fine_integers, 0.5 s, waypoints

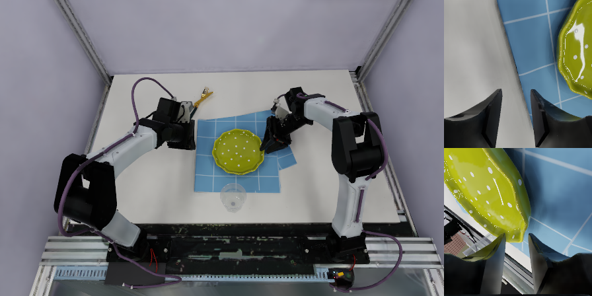R 351 -116 47, -5 62 -78, -2 -78 -62, 30. L 347 164 81, 47 -29 -84, -23 -95 20, 35. Camera -113 14 860, 50 3 -87, 1 -100 -3
35092,-11593,4651,-24657,98,659,3003,34716,16405,8081,27795,-2575,7447,3451

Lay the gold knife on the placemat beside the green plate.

35028,-14872,8069,-25615,47,-166,2982,42083,18151,8261,27698,-6283,7232,3502
